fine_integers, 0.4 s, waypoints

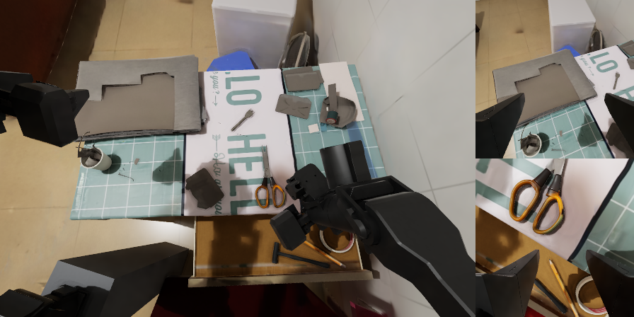R 323 -115 40, 10 23 -97, 73 -68 -8, 49. L 353 306 272, 75 0 -66, -2 -100 -2, 86. Camera 242 5 519, 30 9 -95, 26 -96 0
32278,-11532,4014,-27177,-11722,-2698,4947,35343,30607,27248,-28479,383,-12982,8600

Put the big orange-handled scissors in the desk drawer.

36904,-3872,4048,-30438,-5956,-1385,4926,35346,30578,27265,-28487,403,-12982,8600
